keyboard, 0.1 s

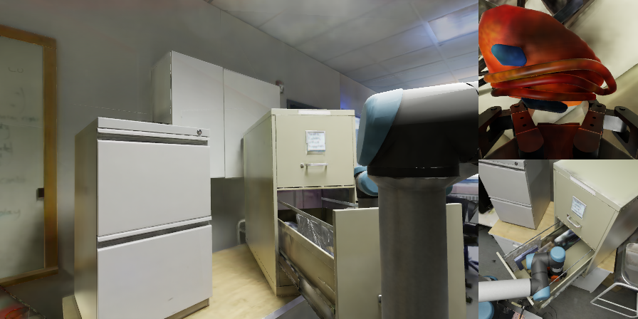R 451 313 785, 4 100 -8, 55 5 83, 56. Camera 539, 0 -3 100, 100 2 0

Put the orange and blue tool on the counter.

> r3 w1 x40
